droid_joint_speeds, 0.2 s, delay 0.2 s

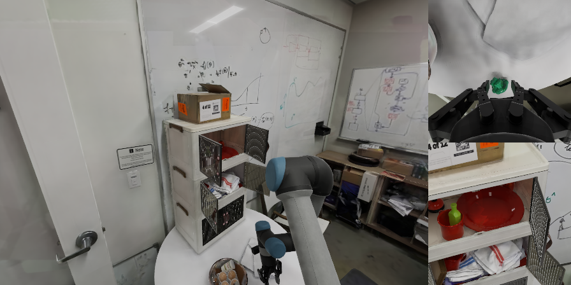R joints -202 -43 125 -151 -96 -16, 379 -39 63, -38 3 -92, -8 -100 0, 53. Camera -17 497 1009, 84 -45 -31, -47 -88 -1

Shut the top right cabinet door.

[-0.01, -0.16, 0.03, 0.13, 0.02, -0.02, 0.85]
